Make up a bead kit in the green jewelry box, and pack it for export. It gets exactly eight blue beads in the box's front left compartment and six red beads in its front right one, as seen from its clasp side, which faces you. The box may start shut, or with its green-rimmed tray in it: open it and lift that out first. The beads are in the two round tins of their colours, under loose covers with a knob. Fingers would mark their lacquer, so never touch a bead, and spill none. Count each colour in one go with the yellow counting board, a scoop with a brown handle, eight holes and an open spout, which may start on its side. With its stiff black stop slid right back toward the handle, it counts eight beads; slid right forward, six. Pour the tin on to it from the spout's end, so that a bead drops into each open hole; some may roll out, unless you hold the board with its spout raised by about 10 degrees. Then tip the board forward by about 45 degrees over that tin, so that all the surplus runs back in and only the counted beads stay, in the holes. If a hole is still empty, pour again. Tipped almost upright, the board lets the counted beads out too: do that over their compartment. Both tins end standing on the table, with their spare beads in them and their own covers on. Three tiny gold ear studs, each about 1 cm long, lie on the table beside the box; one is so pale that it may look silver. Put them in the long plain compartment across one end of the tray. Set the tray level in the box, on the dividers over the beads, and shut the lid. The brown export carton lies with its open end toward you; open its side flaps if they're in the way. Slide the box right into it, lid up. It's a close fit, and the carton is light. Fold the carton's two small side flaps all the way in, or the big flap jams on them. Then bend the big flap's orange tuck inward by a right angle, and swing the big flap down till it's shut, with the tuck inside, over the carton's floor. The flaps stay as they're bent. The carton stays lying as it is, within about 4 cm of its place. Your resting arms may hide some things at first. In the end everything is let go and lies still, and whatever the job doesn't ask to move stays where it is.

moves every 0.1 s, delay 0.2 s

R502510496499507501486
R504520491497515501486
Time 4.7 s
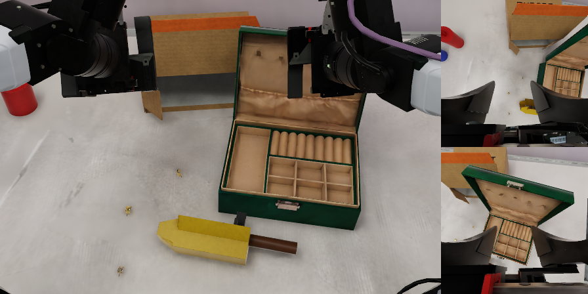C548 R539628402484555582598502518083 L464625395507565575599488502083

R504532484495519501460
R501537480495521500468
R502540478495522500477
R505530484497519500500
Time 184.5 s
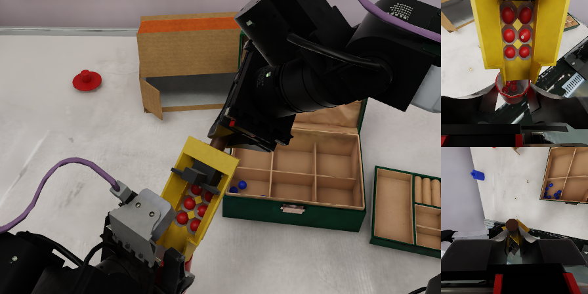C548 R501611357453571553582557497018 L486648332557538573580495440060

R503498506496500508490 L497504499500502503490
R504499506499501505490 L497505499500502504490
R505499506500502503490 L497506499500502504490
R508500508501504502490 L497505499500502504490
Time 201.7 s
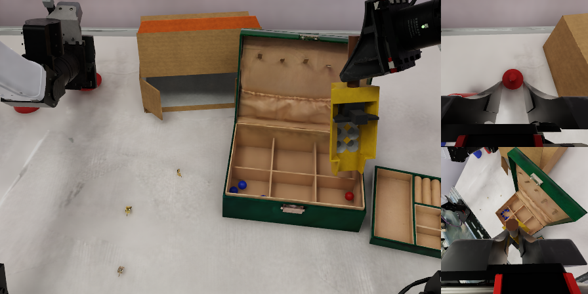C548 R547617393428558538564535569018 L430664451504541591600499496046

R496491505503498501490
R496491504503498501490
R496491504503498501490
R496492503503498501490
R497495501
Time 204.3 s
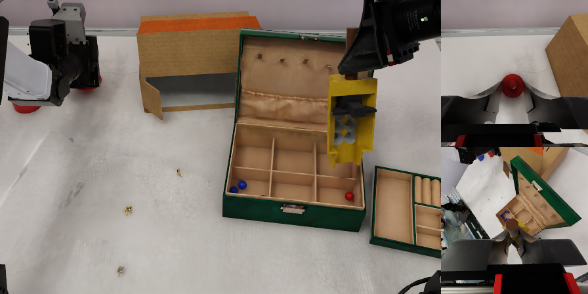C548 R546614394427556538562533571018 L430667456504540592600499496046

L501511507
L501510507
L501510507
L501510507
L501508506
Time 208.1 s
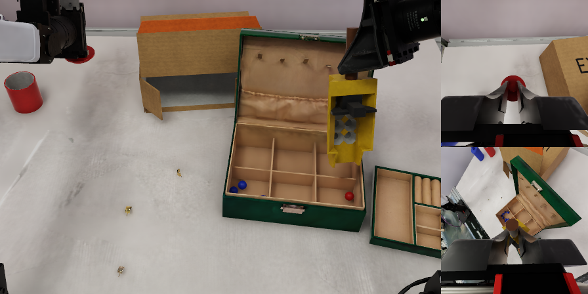C548 R546614394427556538562533571018 L430651457504546589600499496018

L475473480510504502490
L474475479510504502490
L477479478509505502490
L482485477507506502490
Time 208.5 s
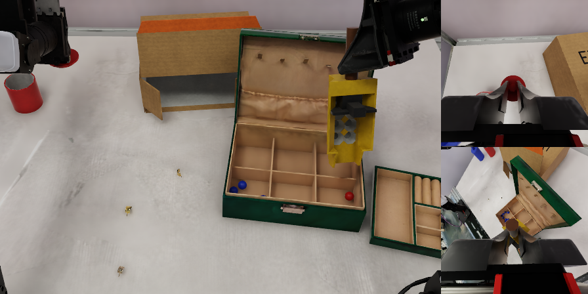C548 R546614394427556538562533571018 L422648451505542590600499495018

L476486475507505502490
L475484476507504503490
L480486476507505503490
L481486478506504502490
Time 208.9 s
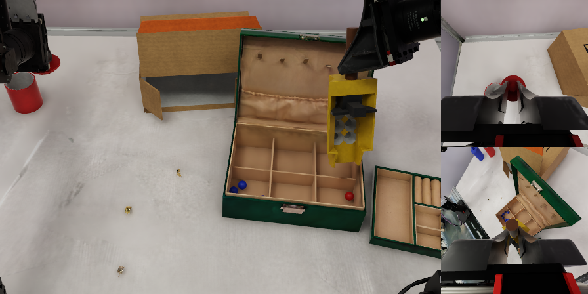C548 R546614394427556538562533571018 L413648442506542591600499494018

L485487481506504502490
L487489483506504502490
L489491485505504502490
L491490488505504502490
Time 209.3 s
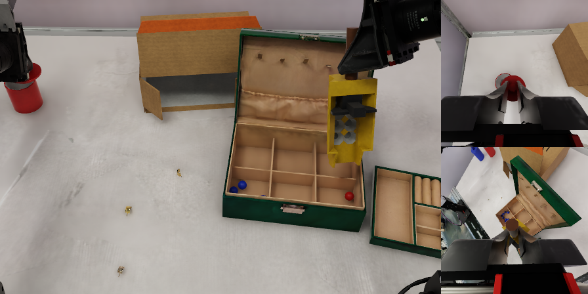C548 R546614394427556538562533571018 L407648436505542591600499495018

L495489492506504502490
L497490493505503502490
L497492493504501501490
L496493493504500501490
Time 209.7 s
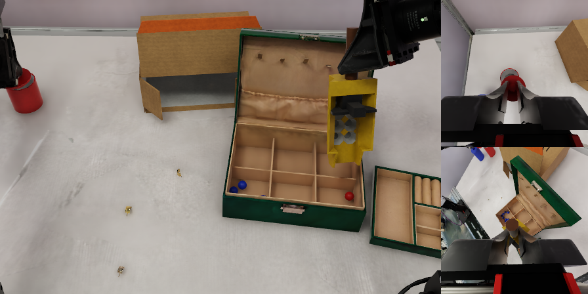C548 R546614394427556538562533571018 L404648433505542591600499495018

L494494492503499501490
L492495492502498500490
L493493494503498500490
L495493494503499500490
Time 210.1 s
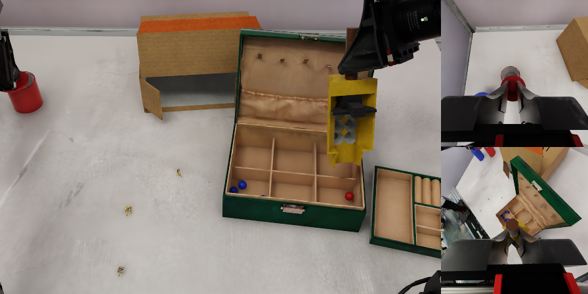C548 R546614394427556538562533571018 L403649432505543590600499495018

L497493495
L498493495
L498493495
L498493495
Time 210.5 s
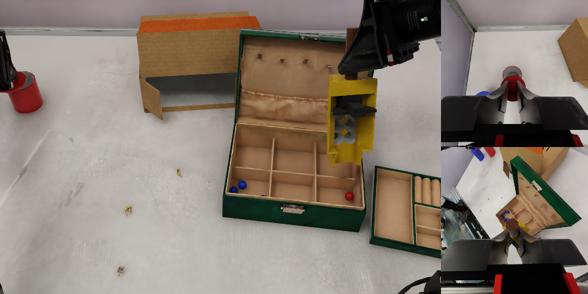C548 R546614394427556538562533571018 L402649432504542590600499496018

L498493496
L500494499
L501496501
L502498502
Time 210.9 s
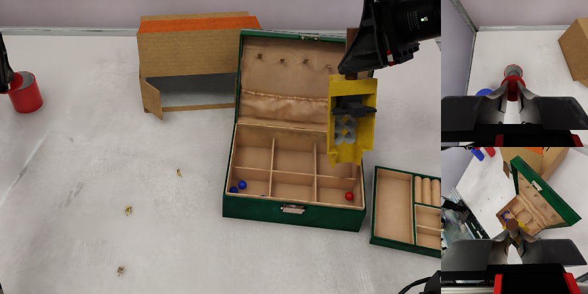C548 R546614394427556538562533571018 L401648430503542591600499497018

L502499502
hold
hold
hold
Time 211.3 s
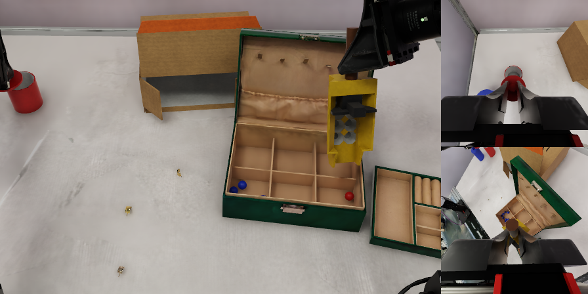C548 R546614394427556538562533571018 L401647431503540592600499497018

L501502500
L501502500
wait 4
L499501505500498500490
L497500511501497500490
L497501518502496500490
L495503525501496500490
L497501532502497501490
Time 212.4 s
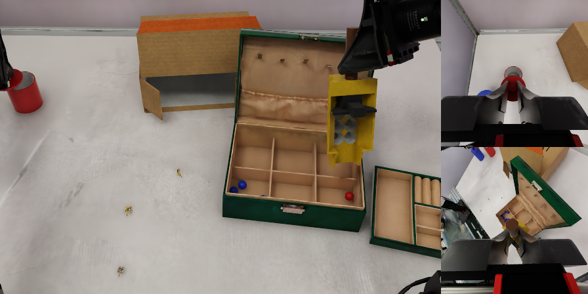C548 R546614394427556538562533571018 L401647431503540592600499497018

L498498534503498501490
L498495527503498502490
L498496523503498502490
L498497521503499502490
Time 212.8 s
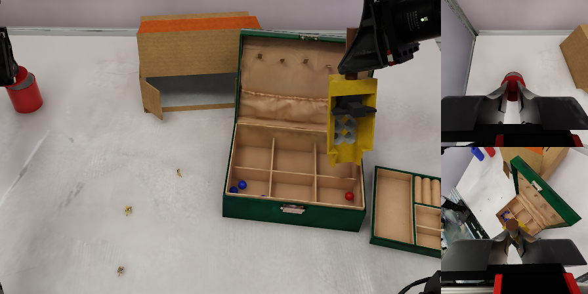C548 R546614394427556538562533571018 L401650439502540592600499498018

L498496519504499502490
L498500514502499501490
L498501508
L499502505500500501490
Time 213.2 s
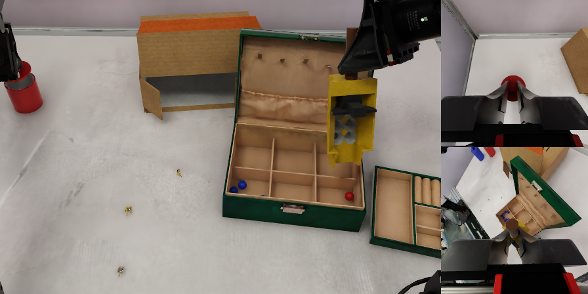C548 R546614394427556538562533571018 L401651442502539592600499498018

L500504504499500500490
L500507502498500500490
L500508502
L500508502
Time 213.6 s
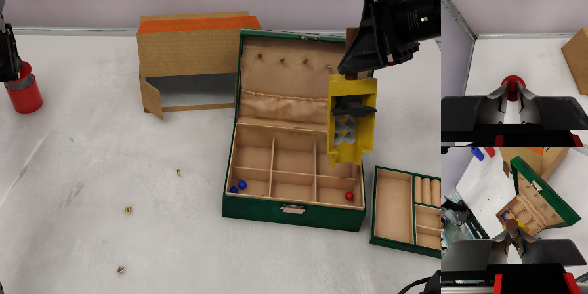C548 R546614394427556538562533571018 L401651442502538592600499498018

L500507502
L500507502
L500506502
L500506502
L500502502
L500498502
L500496502
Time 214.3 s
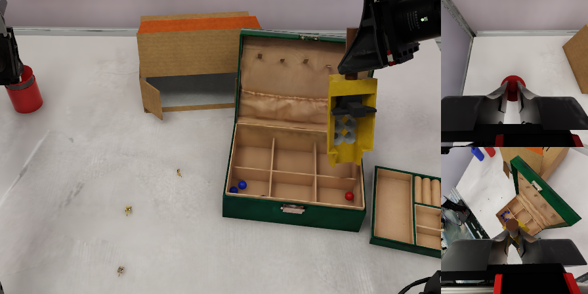C548 R546614394427556538562533571018 L401654442502540591600499498018

L500496502
L500497501
hold
hold
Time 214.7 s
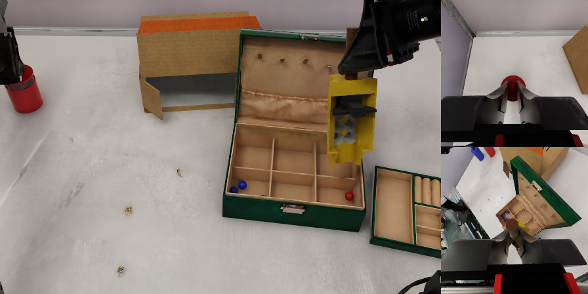C548 R546614394427556538562533571018 L401653442503540592600499498018

hold
hold
L499498502501500501490
L499498504503500501490
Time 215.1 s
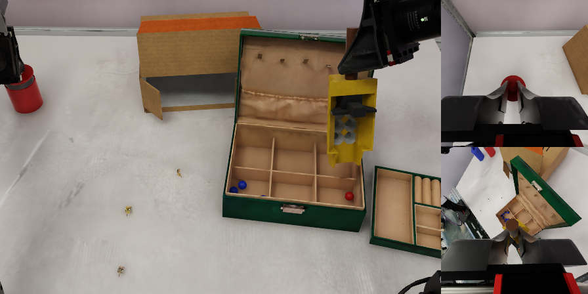C548 R546614394427556538562533571018 L401653442503540592600499498018

L499501504503500501490
L499504503503500501490
L499507503
L499509502
L500510500
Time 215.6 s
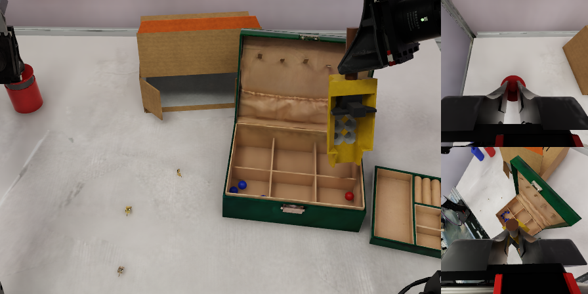C548 R546614394427556538562533571018 L401653443502539592600499498018

L500510498500500500490
L500510496499500500490
L501510495497500500490
L501511495
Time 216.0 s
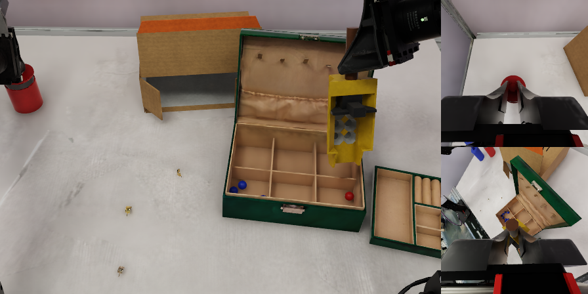C548 R546614394427556538562533571018 L401654444502538592600499498018

L501511495
L501510495
L501509495
L500509495
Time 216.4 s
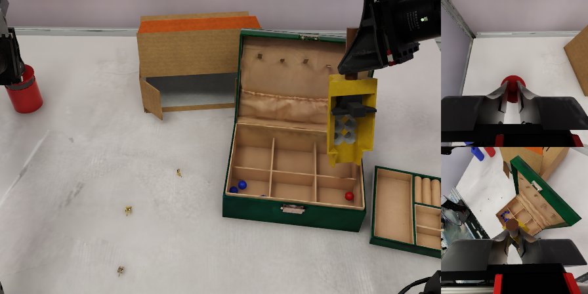C548 R546614394427556538562533571018 L401654443502539592600499498018

L500509495
L501509496498500500522
L500508496498500500522
L500506497499500500520
L500505498
L500505498
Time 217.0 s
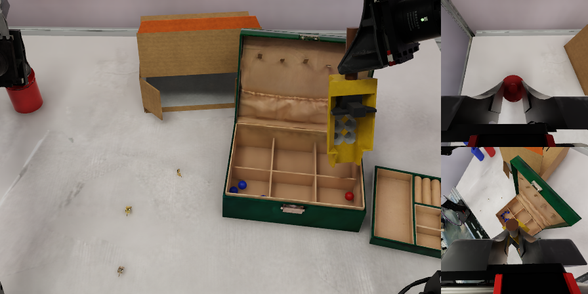C548 R546614394427556538562533571018 L401655443502539592600499498039

L500505498
L500505498
L500504496496500499500
L501503494494500499500
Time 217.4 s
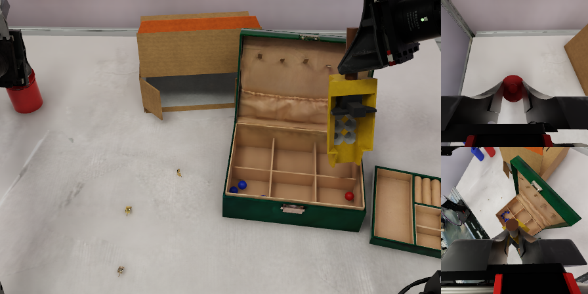C548 R546614394427556538562533571018 L401655443502539592600500498039

L501496493494500499500
L501490493494500499500
L501483493495500498500
L501476495497500499500
L500472500500500499500
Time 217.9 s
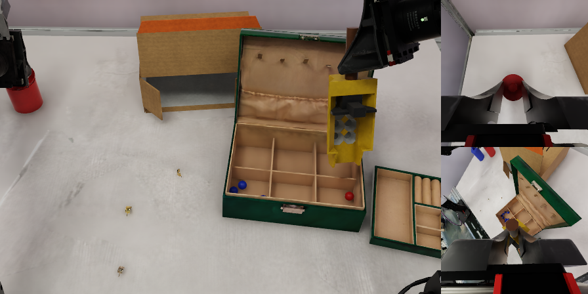C548 R546614394427556538562533571018 L401655442503542591600499497039

L499468505504500500500
L497467508506500501500
L498467508507500501500
L498468508507500501500
